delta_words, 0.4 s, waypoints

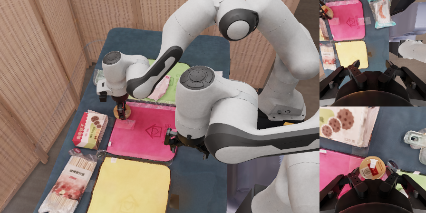R -181 1017 749, 1 100 0, -7 0 100, 85. L 77 739 386, 2 100 0, 97 -2 -25, 85. Camera 1036, -1 80 60, 100 1 0

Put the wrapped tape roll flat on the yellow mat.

R left 6 down 4 near 1 tipaway 0
